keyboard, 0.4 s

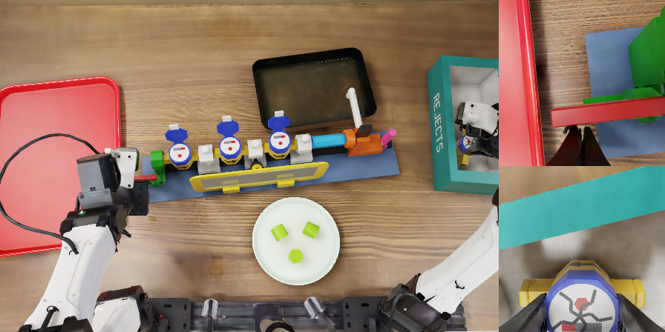R 487 852 333, -26 96 7, 31 1 95, 44. L -245 854 231, -2 87 49, 100 1 2, 3. Camera 906, 0 95 31, 100 0 0

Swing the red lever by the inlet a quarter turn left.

R> z34 L> f1 s1
